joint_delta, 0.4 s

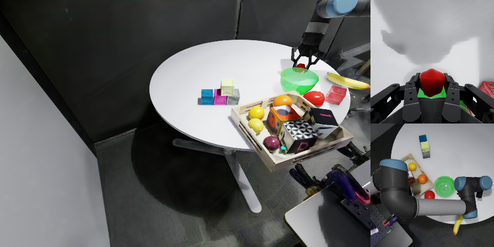R joints -216 -41 70 -100 -83 20, 644 -268 68, -19 29 -94, -84 -54 0, 39. Camera 126 542 548, 66 -23 -71, -41 -91 -8

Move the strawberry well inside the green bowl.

R493489447563497494461
